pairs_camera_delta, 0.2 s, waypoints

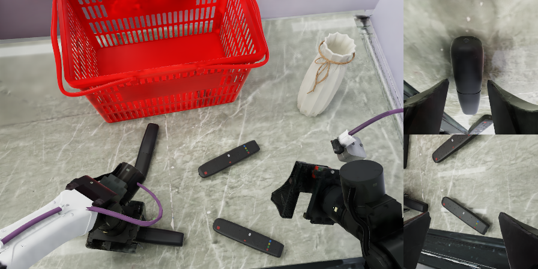R 184 118 720, -33 -27 90, 92 14 38, 92. L -143 222 839, 1 45 89, 13 -89 44, 56. Camera 870, 0 -44 -90

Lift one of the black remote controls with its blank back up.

R: position x=+0 y=+0 z=+0 | L: position x=+0 y=+0 z=+0 grip=-40
